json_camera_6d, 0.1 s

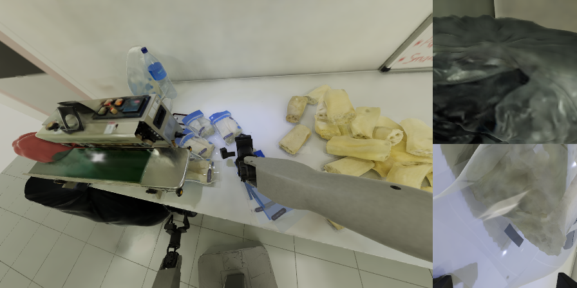R 126 -14 582, 8 -48 87, -19 -87 -46, 61. L -238 455 770, -8 -62 78, 98 -20 -6, 89. Base. Camera 554, -19 -47 -86
{"right": {"position": [0.126, -0.014, 0.582], "rotation": [-0.979, 0.128, 0.156, -0.187, -0.866, -0.463], "gripper": 0.061}, "left": {"position": [-0.238, 0.455, 0.770], "rotation": [-0.193, -0.761, -0.620, 0.978, -0.198, -0.061], "gripper": 0.089}, "base": [0.000, 0.000, 0.000]}

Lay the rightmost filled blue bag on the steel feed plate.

{"right": {"position": [0.111, -0.044, 0.573], "rotation": [-0.981, 0.133, 0.139, -0.187, -0.827, -0.530], "gripper": 0.063}, "left": {"position": [-0.238, 0.455, 0.770], "rotation": [-0.192, -0.761, -0.620, 0.978, -0.198, -0.060], "gripper": 0.089}, "base": [0.000, 0.000, 0.000]}
